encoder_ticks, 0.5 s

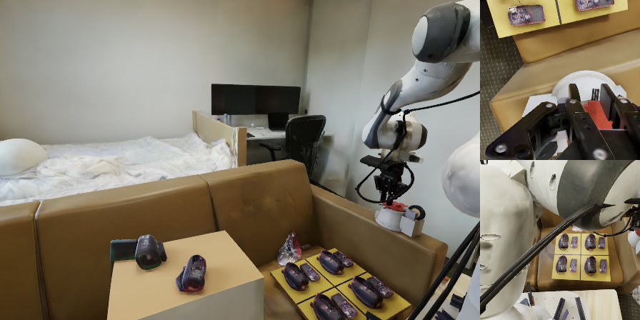R joints -45 34 -5 -108 4 139 58, 399 -476 366, -2 4 -100, 94 -33 -3, 25. Camera 1 467 776, 81 -52 -28, -54 -84 0
1536,2438,1986,816,2093,3632,2703,25

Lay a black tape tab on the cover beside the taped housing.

1521,2498,1998,865,2112,3639,2690,24
